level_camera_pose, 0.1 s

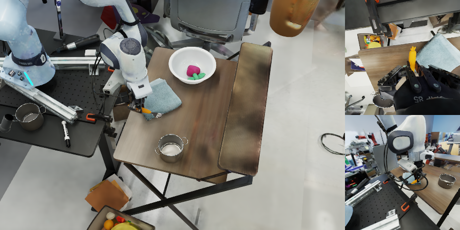R -119 1152 820, 2 100 -1, 35 0 94, 20. Camera 1220, 1 83 57, 100 -1 0
R470788455502600499535500594020

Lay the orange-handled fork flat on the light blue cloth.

R473785466500600500532500595000
